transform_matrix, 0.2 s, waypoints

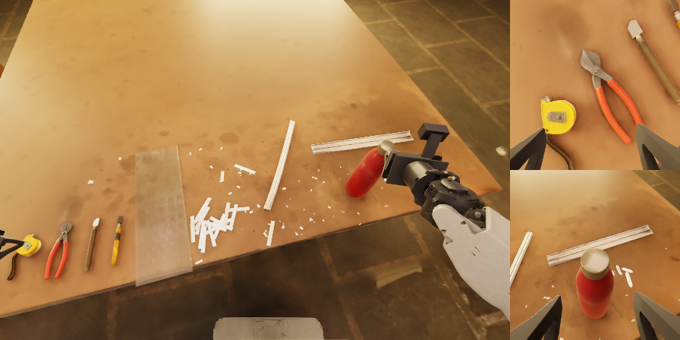R 502 -289 324, 83 -15 -53, -17 -98 1, 58. L 354 723 149, 38 -19 -90, -42 -91 1, 73. Base. Head 0 58. Camera 159 63 824, 52 0 -85, 0 -100 0
right matrix: 0.526 -0.174 0.833 0.502 -0.088 -0.985 -0.150 -0.289 0.846 0.006 -0.533 0.324; gripper: 0.058
left matrix: 0.824 -0.417 0.385 0.354 -0.372 -0.909 -0.187 0.723 0.428 0.011 -0.904 0.149; gripper: 0.073
base: 0.000 0.000 0.000
head: 0.000 1.006

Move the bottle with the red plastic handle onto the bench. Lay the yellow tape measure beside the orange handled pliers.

right matrix: 0.540 -0.172 0.824 0.493 -0.104 -0.985 -0.137 -0.280 0.835 -0.012 -0.550 0.317; gripper: 0.059
left matrix: 0.824 -0.415 0.386 0.352 -0.372 -0.910 -0.184 0.721 0.427 0.008 -0.904 0.153; gripper: 0.074
base: 0.000 0.000 0.001
